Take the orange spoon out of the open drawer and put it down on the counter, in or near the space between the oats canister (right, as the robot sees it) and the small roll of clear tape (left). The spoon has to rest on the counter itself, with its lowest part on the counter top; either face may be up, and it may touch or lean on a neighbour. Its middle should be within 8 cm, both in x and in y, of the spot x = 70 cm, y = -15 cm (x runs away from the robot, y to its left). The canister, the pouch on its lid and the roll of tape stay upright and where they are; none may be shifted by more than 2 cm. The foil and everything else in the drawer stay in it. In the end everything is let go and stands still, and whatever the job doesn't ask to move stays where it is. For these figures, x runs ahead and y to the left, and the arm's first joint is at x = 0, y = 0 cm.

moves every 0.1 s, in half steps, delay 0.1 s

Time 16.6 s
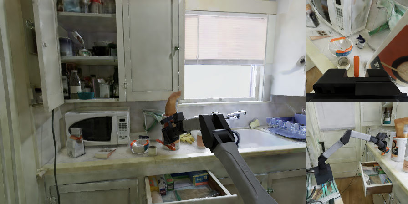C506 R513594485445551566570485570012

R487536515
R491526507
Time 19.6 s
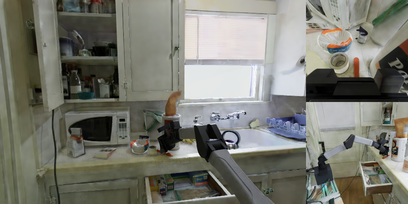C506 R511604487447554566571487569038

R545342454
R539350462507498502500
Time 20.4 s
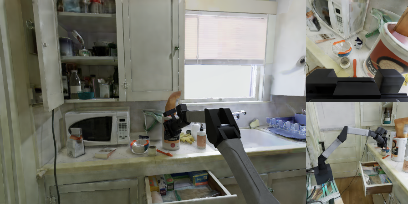C506 R519578478447553567572486568038

R512468480
R511464481
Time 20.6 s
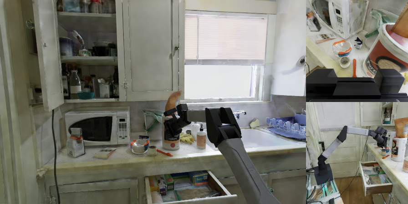C506 R519579478447554565572487569038

R510462484
R510460487
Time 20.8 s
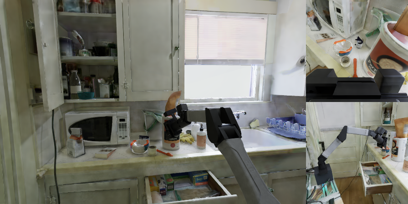C506 R520579476446555564571488570038

R511458494507498502500
R508466501507500502500
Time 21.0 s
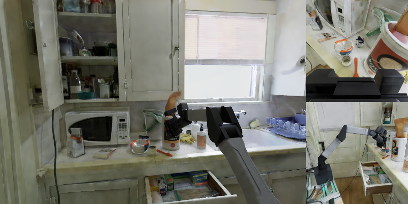C506 R521574475446553565570487570038

R504484502
R500504503
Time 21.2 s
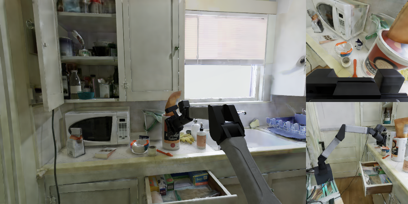C506 R521572475446552566571486569038

R497516502
R497516502
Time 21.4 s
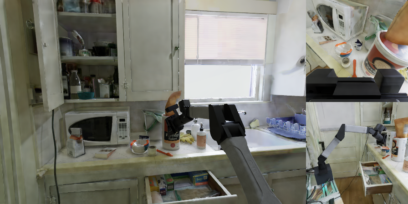C506 R521572475446552566571486569038

R497514502
R495510504
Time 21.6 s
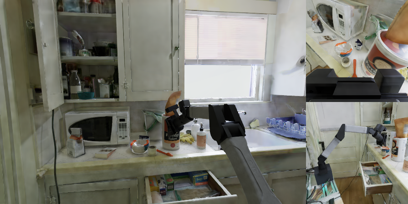C506 R521572475446552566571486569038

R495508504
R498508504
R499508506
R499508506
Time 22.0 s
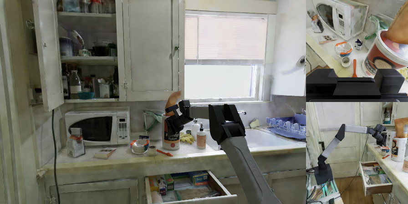C506 R521572475446552566571486569038

R500510503
R500510503
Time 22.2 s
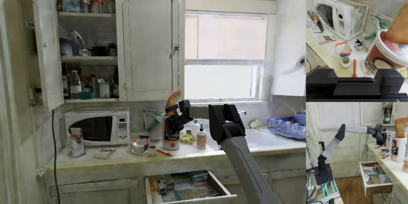C506 R521572476446552566571486569038

R500510503
R500510500
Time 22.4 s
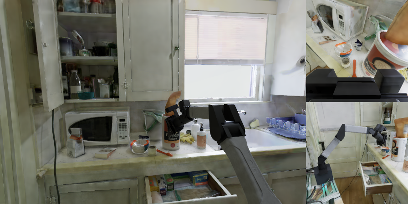C506 R521573476446552566571486569038

R500508500
hold
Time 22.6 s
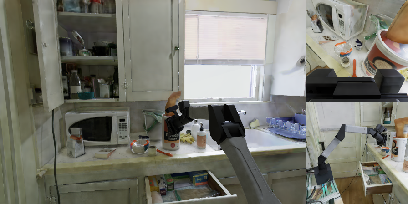C506 R521573476446552566571486569038

hold
hold
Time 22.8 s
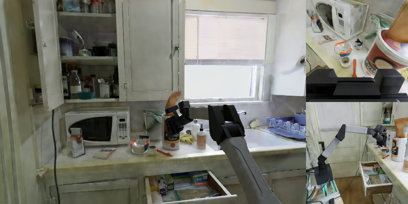C506 R521573476446552566571486569038

hold
hold
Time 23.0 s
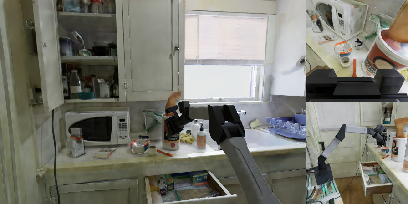C506 R521573476446552566571486569038

hold
hold
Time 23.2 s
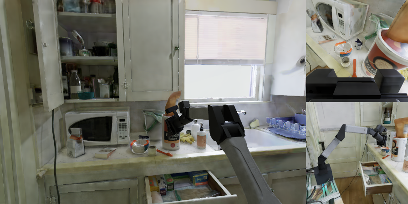C506 R521573476446552566571486569038

hold
hold
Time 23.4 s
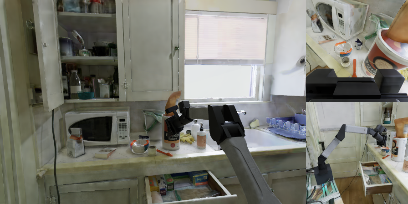C506 R521573476446552566571486569038

hold
hold
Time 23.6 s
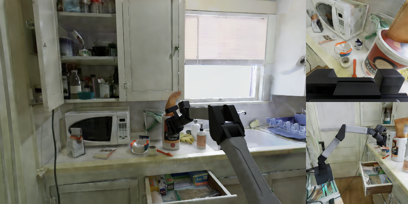C506 R521573476446552566571486569038

hold
hold
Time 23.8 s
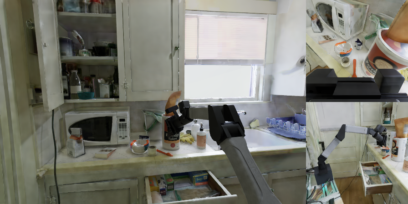C506 R521573476446552566571486569038

done
